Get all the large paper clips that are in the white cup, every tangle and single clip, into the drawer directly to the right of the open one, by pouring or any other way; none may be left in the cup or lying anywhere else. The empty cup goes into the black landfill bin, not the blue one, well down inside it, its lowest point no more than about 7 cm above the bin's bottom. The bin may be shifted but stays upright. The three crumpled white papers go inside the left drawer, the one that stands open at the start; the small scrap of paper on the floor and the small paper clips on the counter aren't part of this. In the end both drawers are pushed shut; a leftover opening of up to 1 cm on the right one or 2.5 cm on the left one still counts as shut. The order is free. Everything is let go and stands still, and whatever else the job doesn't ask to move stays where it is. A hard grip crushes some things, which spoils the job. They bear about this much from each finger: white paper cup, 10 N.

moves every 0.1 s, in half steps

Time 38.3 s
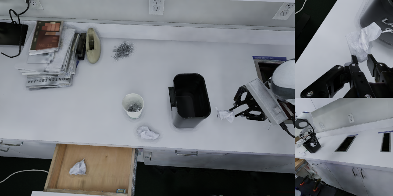C563 R580663312460592496453484587023e599551206

R529582525506498503490
R527582527506498503490
R524578527507498505490
R520564525507498505490
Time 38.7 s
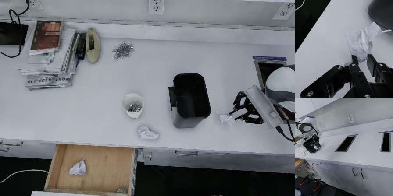C563 R585676313460592495452484586023e601553214

R519560524507498505490
R516554523507500502490
R516550523507500502490
R513546523507500502490
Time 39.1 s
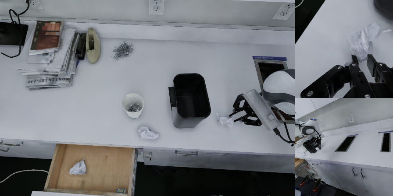C563 R587683314461592495452484586023e603555218

R512542522507500505490
R510536520507500505490
R510534520506498503490
R509526522507498502490
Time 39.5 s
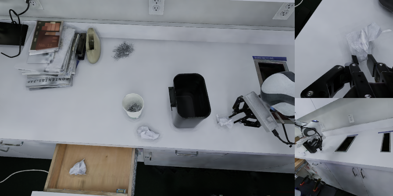C563 R588687314460592495452484586022e604556221

R507526523507500502490
R507526523507500502490
R509526522507500502490
R508522520506500503490
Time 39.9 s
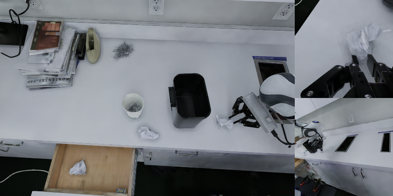C563 R589688314460592495452484586022e604557222

R506518522506500503490
R505514523507498502540
R505512523508498503540
R502512523507498502540
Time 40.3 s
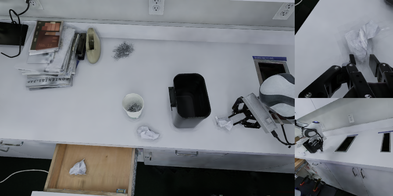C563 R590689314460592495452484586034e604557223

R502512523507500502540
R502510520506500503540
R499508514503500503540
R500506508501500501532
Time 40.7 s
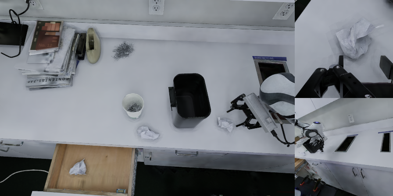C563 R590691317459591497452481586068e605558224

R498502504500500500524
R496498501500500500515
R496496498500500500507
R497496497
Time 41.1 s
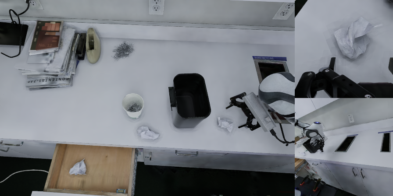C563 R590691317459591497452481586087e605558225

R500498497
R502498496
R502498496
R502498496
R500498497
R500498497
R500498497
R500498497
R500498497
R500498497
R500498497
R500498497
R499498496
R499498496
R499498496
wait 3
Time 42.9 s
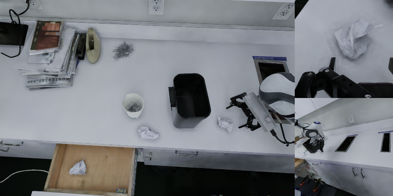C563 R590690317459591498452481586087e605558224

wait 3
R499482499504484496500
R497464494509470492500
R496452493512456489500
R495446488512448486500
R496454487513444485500
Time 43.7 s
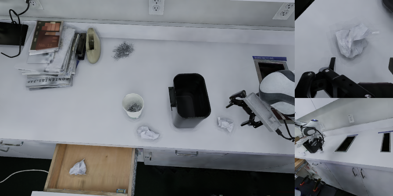C563 R589684317464593497437478575087e603556221

R498464486513442485500
R498478486512440486500
R498490483511440485500
R499498484511440485500
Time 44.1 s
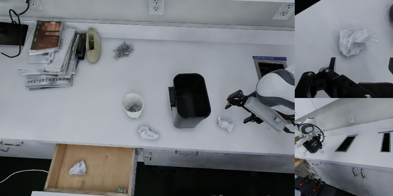C563 R587680316471596495419478554087e601554217

R498502486512442484500
R498504489513442485500
R499504490515442484500
R500504494516442485500
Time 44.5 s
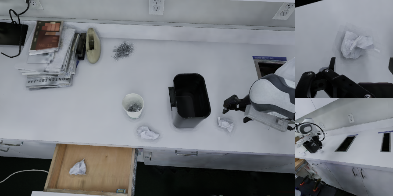C563 R586680314478597493407481530087e600554216

R500506497518442484500
R500506497518440484500
R499506499518440484500
R499504499518440484500
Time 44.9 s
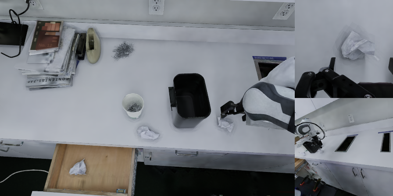C563 R585681313485599496401485503087e599553214

R499504499519442485500
R499502499521442484500
R499502499519442483500
R499514499518442484500
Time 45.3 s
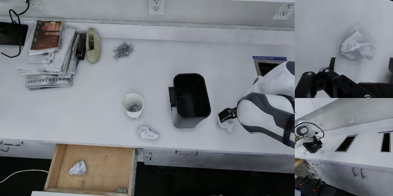C563 R584682312492600501403492477087e597552212

R496526501516444485500
R498546504513458488500
R500560508509472492500
R501568513506482495500
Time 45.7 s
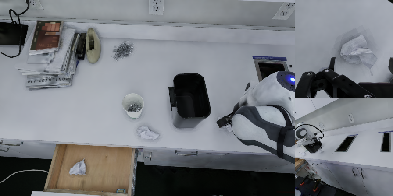C563 R583686310496600505408498461087e597553212

R499574517503488497500
R499566520503490497500
R498558521503492497500
R500540521504492499500
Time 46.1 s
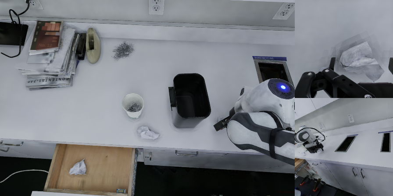C563 R583695310496600505409499459087e598555218

R500526521504494499500
R502514520503494497460
R503510519503494497460
R503508519503494497460
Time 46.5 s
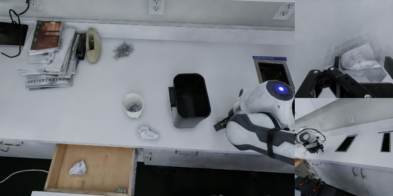C563 R583696311496600505409499459072e598555220

R502508517503494497460
R501508516501496499460
R498508513501498499460
R498508510500498500460
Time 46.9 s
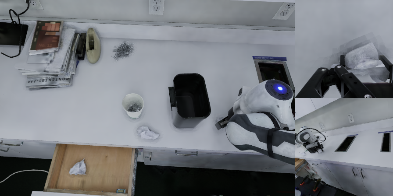C563 R583696312497600506410500457060e598556220

R498508507500500500460
R497508503
R500508500
R499506499
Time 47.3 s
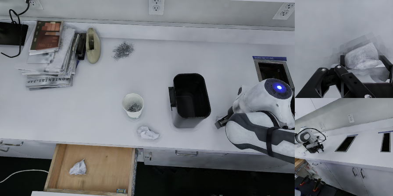C563 R583696313497600507410501456060e598556220

R500506497
R500472494
R502436493
R502402490
R504372483
R503388476
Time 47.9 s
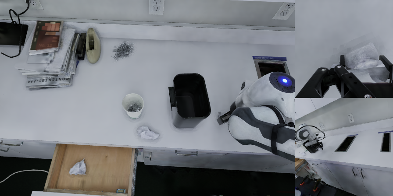C563 R584688315498600508409501458060e598554217

R500418473
R497452470
R494474470494498503490
R494482470494498503490
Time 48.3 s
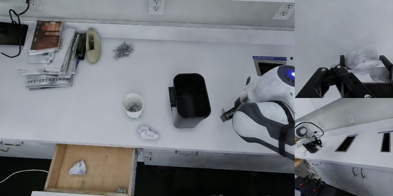C563 R584682315499600508409502458060e597552211

R494482470496498504490
R495482477
R499484482
R502488487
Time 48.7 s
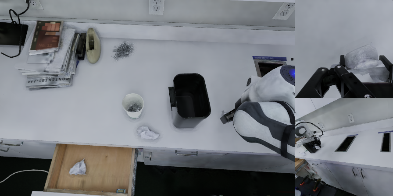C563 R583680312497600506410500457060e596552209

R505494493
R504500499
R504504502
R501504504
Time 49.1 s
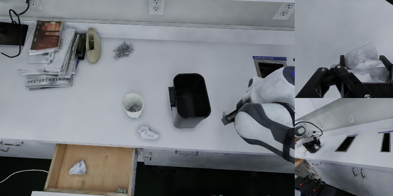C563 R584679311497600506410500457060e596551207

R500504506
R500504506
R498504507
R498504507
R498504507
R498504507
R498502507
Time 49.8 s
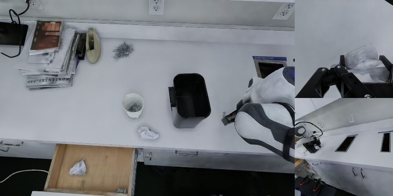C563 R584680311497600506410500457060e596551207

R498500507
R498500507
R500500506
R498500504
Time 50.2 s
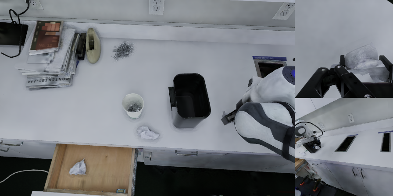C563 R584680312497600506410500457060e596551208

hold
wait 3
R488458481
R475418461
R459382440501500501490
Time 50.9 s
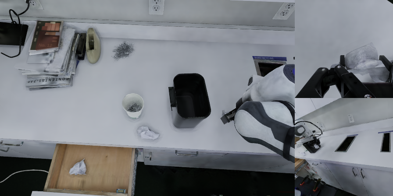C563 R582676311496600507410499457060e596551205

R446358422
R426356416501498501490
R413368414501500501490
R410400425
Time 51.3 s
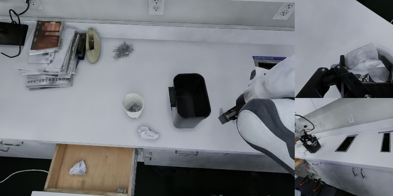C563 R570656304494599509411499455060e592549188

R412430436500504500490
R416452449
R442472463497506500490
R439482472496506501490
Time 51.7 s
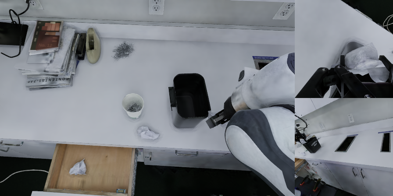C563 R557648299494599511411500454060e591549181

R430486480496508501490
R416486482496508501490
R430490485496506501490
R425496489496506501490
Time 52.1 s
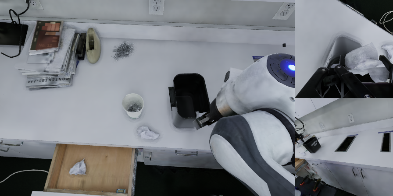C563 R546647298493599512411500454060e590549181

R422504495494506503490
R411508500496506501490
R429508502496506501490
R425510506497506500490
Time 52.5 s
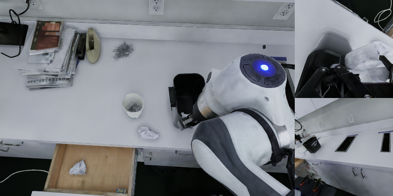C563 R536647297492599510411497454060e589549185

R424510512499506499490
R413512514
R429510514
R426514513
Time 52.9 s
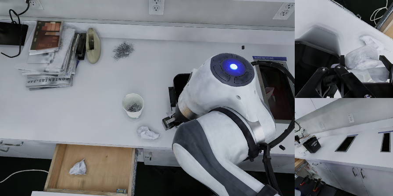C563 R523649297491599509411497455060e587549192

R423516513
R413520511
R430516509
R426520508
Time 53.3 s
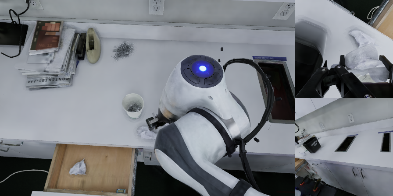C563 R512651298492599509411497455060e586550200

R423524505503504500490
R412528504
R429524502
R428528498
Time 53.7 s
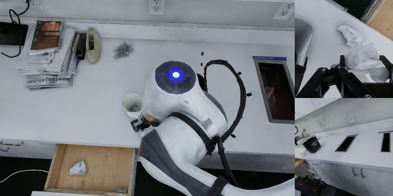C563 R501654297491599510411496455060e584552207

R425532498501506499490
R417538495503506497490
R432532497
R431536492
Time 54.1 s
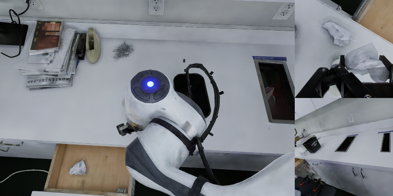C563 R490659296491599510411496455060e582555214

R430540491
R421546488
R437538490
R437544487503504500490
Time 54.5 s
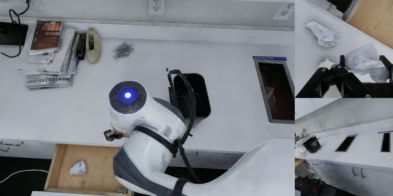C563 R480664292491599509411496455060e578559220

R438548486504504499490
R433554483504504499490
R446544485504504499490
R444548483504504499490
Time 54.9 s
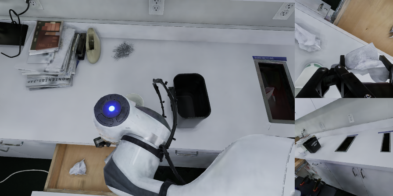C563 R472670289490599509411495455060e574562225

R446552482506506497490
R439560477506506497490
R450550481506504497490
R449552479504504499490
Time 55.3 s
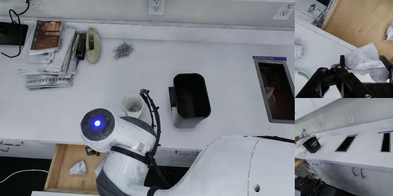C563 R464679284490599509411495455060e568567229

R447554481507504499490
R442560477507504499490
R453550481507504499490
R449554479507504499490
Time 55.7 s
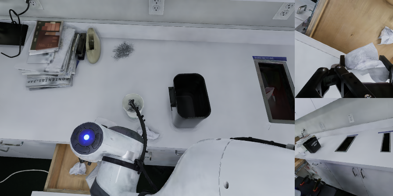C563 R456686279489599510411495455060e563571231

R447556481507504499490
R440562476507504499490
R451550482507504499490
R453558484507504499490
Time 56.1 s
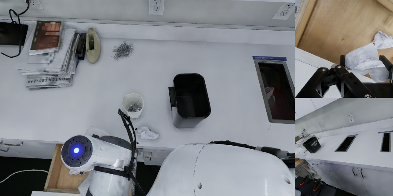C563 R450693275489599510411494455060e557576232

R455566487507504499490
R453576484507504499490
R461562490507504499490
R465570491507504499490
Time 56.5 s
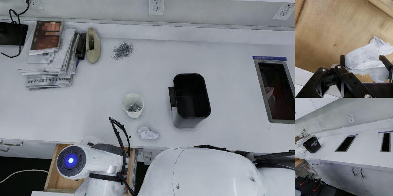C563 R444704270489599510411494455060e551583234

R468574494507504499490
R469582496507504499490
R473592497507504499490
R476598500507504499490
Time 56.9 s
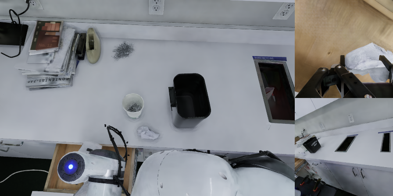C563 R441715268489599510411495456060e546590235

R483580505508504500490
R485572508508502500490
R490562509508502500490
R490554509507502499490
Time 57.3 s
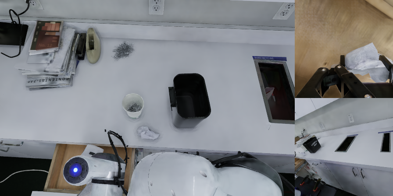C563 R440727268489599510411494456060e542597236

R491536508507502499490
R491530508507502499490
R491526508508502500490
R494526508508502500490
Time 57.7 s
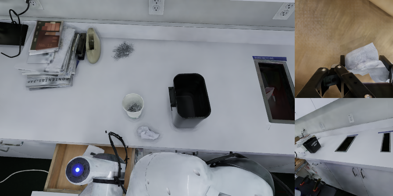C563 R439731268489599509410494456060e540601236

R495526507508502500490
R497522506509502498490
R496520504509502498490
R494518505509502498490
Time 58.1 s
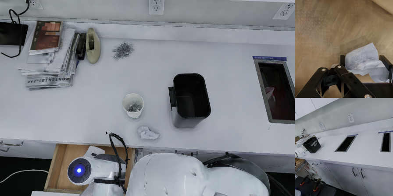C563 R439734268489599510410494456060e539603236

R494520505507502499490
R495518507507502499490
R497512506508502500490
R497508506508502500490
